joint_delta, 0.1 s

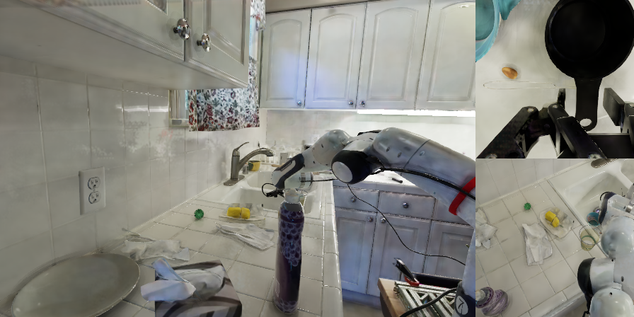R joints -38 65 -27 -66 30 124 140, 420 -631 55, -1 0 -100, -49 -87 0, 40. Camera 449 572 575, 20 -97 -16, -98 -21 3

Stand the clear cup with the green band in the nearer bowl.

R514451489465491482499501
